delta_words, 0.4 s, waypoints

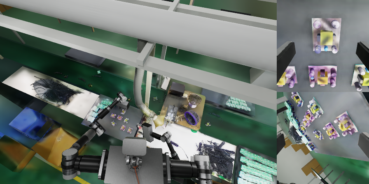R -1 1262 452, -66 56 50, 14 74 -66, 73. L -175 1312 684, 0 100 0, 93 0 -37, 60. Camera 1434, 0 82 57, 100 0 0

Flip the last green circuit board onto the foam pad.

R right 0 close 1 L right 1 up 20 away 1 tipright 1 close 1
